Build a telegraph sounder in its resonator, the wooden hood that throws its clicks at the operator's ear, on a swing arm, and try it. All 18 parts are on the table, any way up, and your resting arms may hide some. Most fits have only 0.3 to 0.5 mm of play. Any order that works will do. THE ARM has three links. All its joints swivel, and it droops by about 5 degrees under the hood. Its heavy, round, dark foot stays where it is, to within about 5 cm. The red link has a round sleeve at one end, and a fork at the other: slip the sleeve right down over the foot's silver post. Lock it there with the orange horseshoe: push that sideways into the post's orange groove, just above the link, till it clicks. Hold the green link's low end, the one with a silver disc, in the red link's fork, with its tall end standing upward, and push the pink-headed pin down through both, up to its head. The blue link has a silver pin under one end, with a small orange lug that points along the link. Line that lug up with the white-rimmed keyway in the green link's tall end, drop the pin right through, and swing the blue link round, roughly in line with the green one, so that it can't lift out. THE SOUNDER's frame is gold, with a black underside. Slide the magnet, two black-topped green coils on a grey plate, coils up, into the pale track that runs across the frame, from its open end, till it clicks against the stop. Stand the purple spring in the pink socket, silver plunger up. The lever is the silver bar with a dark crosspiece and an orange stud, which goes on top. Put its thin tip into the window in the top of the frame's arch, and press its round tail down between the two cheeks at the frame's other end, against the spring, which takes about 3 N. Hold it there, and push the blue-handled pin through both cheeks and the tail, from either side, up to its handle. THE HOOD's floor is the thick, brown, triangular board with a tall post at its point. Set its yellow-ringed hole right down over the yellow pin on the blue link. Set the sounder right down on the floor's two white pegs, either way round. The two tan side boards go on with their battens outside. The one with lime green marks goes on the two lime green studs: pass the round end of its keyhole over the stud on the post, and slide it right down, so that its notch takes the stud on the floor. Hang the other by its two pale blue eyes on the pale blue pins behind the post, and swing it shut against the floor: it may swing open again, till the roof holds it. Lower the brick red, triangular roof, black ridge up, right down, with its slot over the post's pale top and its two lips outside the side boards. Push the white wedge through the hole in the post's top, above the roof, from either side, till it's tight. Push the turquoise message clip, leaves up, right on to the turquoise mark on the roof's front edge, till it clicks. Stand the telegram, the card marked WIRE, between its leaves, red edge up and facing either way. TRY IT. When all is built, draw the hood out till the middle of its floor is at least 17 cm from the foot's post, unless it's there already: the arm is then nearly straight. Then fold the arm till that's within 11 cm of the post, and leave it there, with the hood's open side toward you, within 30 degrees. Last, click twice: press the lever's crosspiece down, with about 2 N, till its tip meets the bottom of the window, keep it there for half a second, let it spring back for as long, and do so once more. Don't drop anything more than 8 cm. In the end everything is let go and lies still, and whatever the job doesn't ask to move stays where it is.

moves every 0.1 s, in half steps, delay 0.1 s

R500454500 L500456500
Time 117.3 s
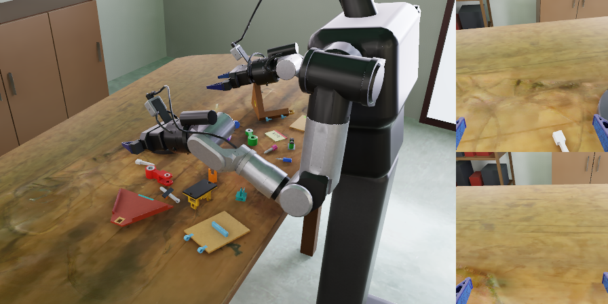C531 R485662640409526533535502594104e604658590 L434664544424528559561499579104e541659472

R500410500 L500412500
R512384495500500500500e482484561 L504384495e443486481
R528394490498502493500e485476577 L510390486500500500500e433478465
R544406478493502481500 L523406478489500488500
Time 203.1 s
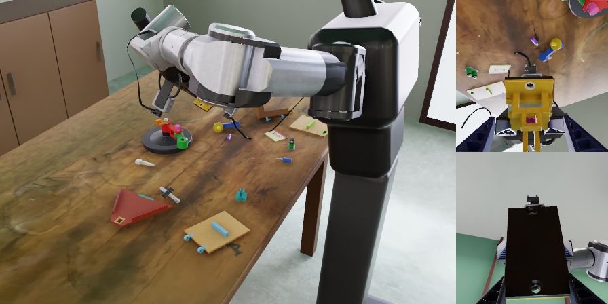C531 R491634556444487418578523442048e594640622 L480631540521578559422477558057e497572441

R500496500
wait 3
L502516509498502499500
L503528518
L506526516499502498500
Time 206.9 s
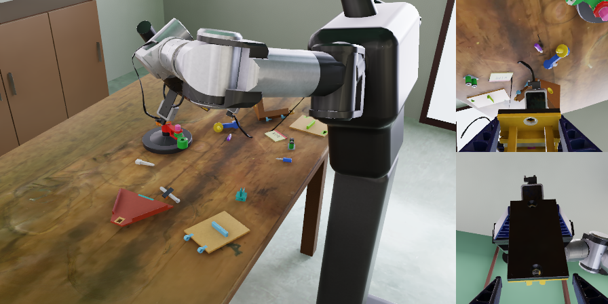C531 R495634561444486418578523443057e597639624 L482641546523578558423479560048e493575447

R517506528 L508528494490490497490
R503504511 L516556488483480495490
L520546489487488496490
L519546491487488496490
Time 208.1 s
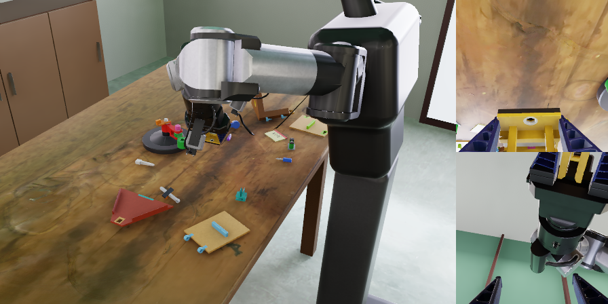C531 R497635565444487418578523442057e600638625 L490670540509592538404498528048e491577452

L521546492490486499490e489520516
L520556489485478500490e485530521
L526546489488486498490
L521538494492490500490
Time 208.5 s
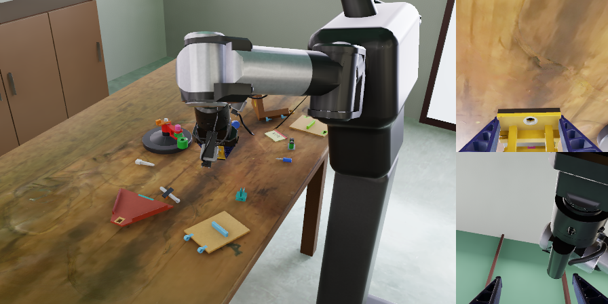C531 R497635565444487418578523442057e600638625 L493680538504595531401499516048e488581456

L515540492492486500490
L517538491492490500490
L513530491494492500490
L510518495
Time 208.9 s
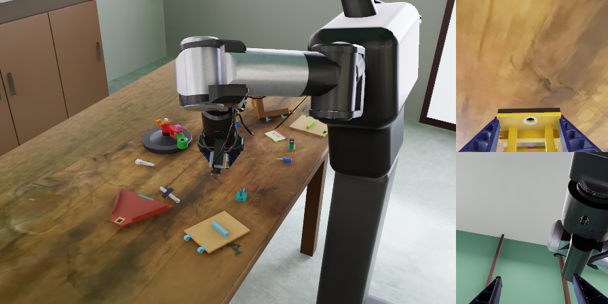C531 R497635565444487418578523442057e600638625 L495686537501596527400499507048e487584459

L507516496e499520498
L504518499e499522496
L504518499
L502514501
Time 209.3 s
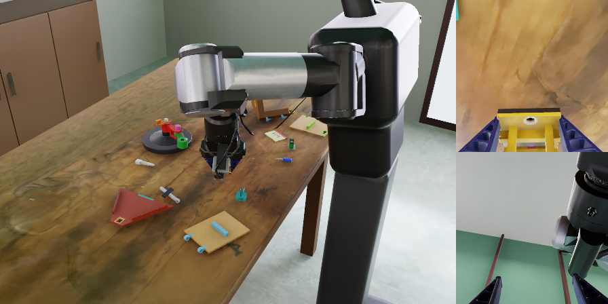C531 R497635565444487418578523442057e600638625 L496690537501597526400499507048e486587460

L502514501
L502516499
L502512499
L502506499
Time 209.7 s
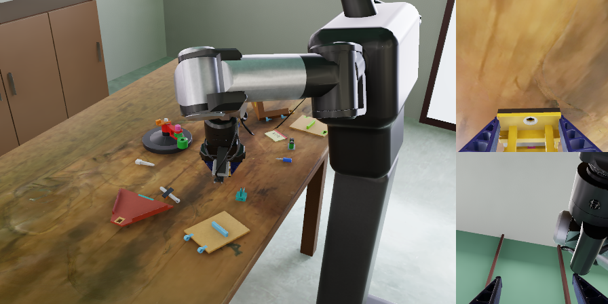C531 R497635565444487418578523442057e600638625 L496692537501597526400499507048e486589460

L502502501
hold
L504502501
hold
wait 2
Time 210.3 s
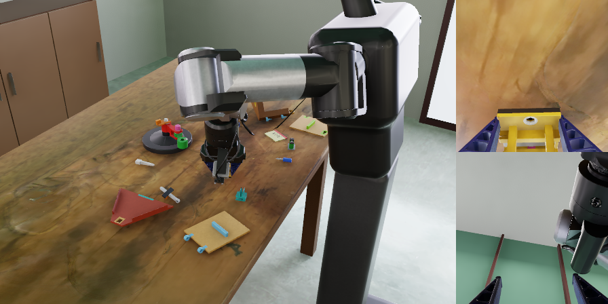C531 R497635565444487418578523442057e600638625 L496692537501597526400499507048e486589461

L501506498
L501512498498498501490
L501512498
L500512500
L499514498
